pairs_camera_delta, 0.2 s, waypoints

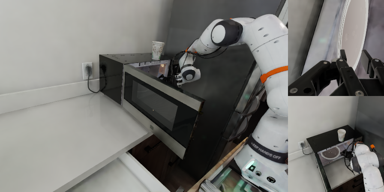R 88 -90 1126, -93 22 31, -32 -88 -34, 30. Camera 489, 12 -90 -42

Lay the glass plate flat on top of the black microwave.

position x=-13 y=+14 z=+15 rotation rx=-1.6 ry=-1.1 rz=-1.7
